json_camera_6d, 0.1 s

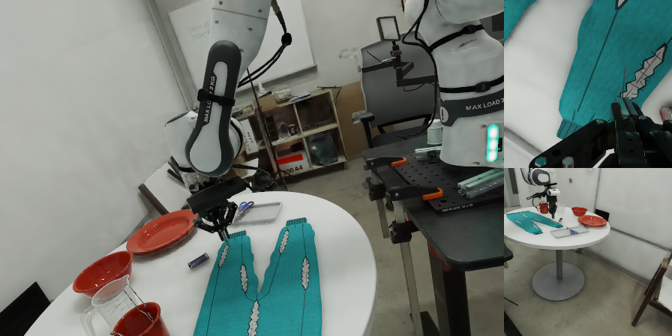R -74 188 797, 29 90 33, -88 39 -28, 1. Camera 439, -30 -90 -30
{"arm": {"position": [-0.074, 0.188, 0.797], "rotation": [0.381, 0.209, -0.901, -0.877, 0.391, -0.280], "gripper": 0.001}}

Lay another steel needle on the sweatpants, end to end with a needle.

{"arm": {"position": [-0.058, 0.181, 0.751], "rotation": [0.236, 0.260, -0.936, -0.924, 0.357, -0.134], "gripper": 0.000}}
